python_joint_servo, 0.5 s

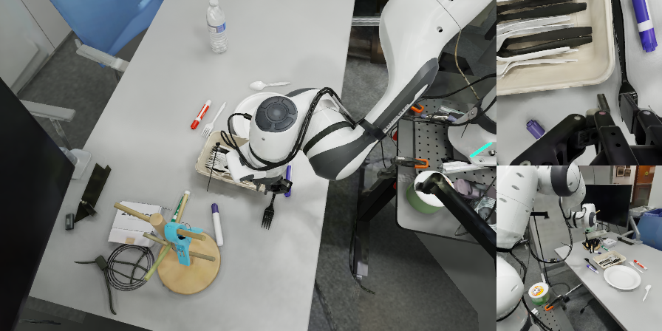R joints 17 35 13 -104 -16 138 -36, 577 309 98, 4 -5 -100, -97 24 -5, 20. Camera 536 660 893, 10 -45 -89, -98 -21 -1
arm.servo_j([0.291, 0.607, 0.234, -1.811, -0.285, 2.408, -0.630])
arm.gripper.move(0.020)

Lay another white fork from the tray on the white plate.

arm.servo_j([0.513, 0.683, -0.043, -1.647, -0.270, 2.206, 0.263])
arm.gripper.move(0.021)
